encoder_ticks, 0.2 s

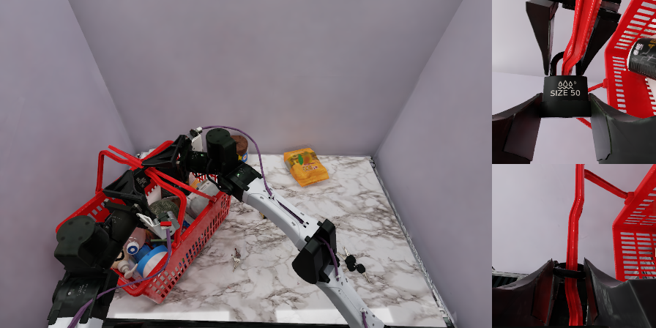R joints 48 145 152 -5 -36 88, 344 277 372, 10 99 4, 5 4 -100, 41. L joints 2 36 41 -3 19 82, 291 297 368, 96 -28 4, 0 -13 -99, 57. Camera -79 30 826, 70 1 -72, 2 -100 1
2599,3697,3780,1996,1636,3051,41,2076,2453,2520,2018,2259,2975,57

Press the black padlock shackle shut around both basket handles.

2594,3697,3772,1997,1646,3058,30,2080,2454,2520,2012,2240,2977,40
